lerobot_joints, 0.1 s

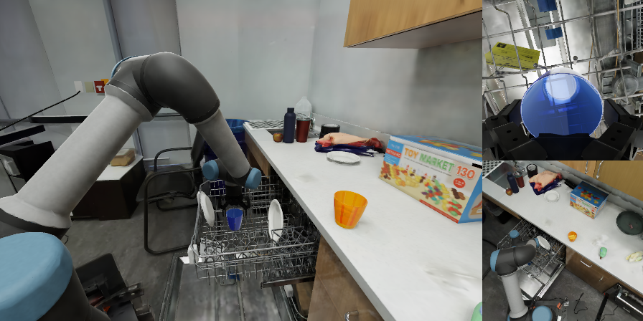R joints -168 -40 94 -137 -96 -30, 588 238 669, -9 -13 -99, 68 -74 3, 85. Camera 93 -335 1234, 64 68 -36, 73 -69 -1
{"j1.pos": -167.7, "j2.pos": -40.4, "j3.pos": 94.4, "j4.pos": -137.3, "j5.pos": -96.3, "j6.pos": -29.8, "grip.pos": 100}

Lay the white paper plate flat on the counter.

{"j1.pos": -167.8, "j2.pos": -40.5, "j3.pos": 94.5, "j4.pos": -137.2, "j5.pos": -96.0, "j6.pos": -29.5, "grip.pos": 100}
